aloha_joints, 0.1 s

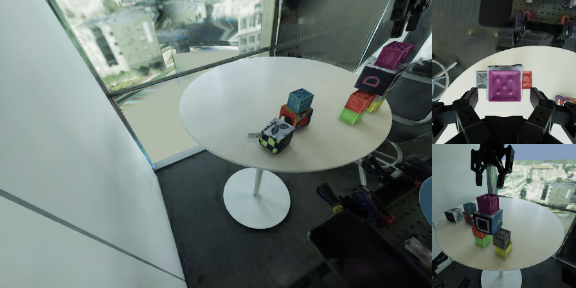R joints -212 -88 92 -83 -99 142, 438 -163 282, -25 -2 -97, -11 99 0, 72. Camera 151 532 460, 65 -23 -72, -42 -90 -10
[-3.707, -1.531, 1.609, -1.447, -1.723, 2.486, 0.85]

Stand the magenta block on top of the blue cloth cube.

[-3.707, -1.540, 1.547, -1.385, -1.723, 2.486, 0.85]
